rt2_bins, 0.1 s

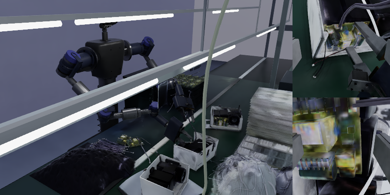R 746 -136 77, 93 -11 -34, 34 -4 94, 58. L 698 -41 177, 61 -52 -60, -39 -85 34, 71. Camera 1330 -1475 897, -53 78 -34, 83 56 0

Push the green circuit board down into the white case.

0 127 130 128 128 128 129 89 128 128 128 128 128 128 54
